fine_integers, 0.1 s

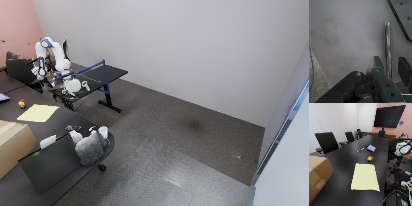R 171 -179 47, -34 16 -93, 41 91 0, 26. Camera 1096 2337 1281, -67 -48 -56, -58 81 0
17135,-17949,4703,-5732,-27013,-1183,2608

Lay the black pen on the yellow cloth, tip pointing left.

17046,-17438,3399,-5737,-27006,-1267,2586
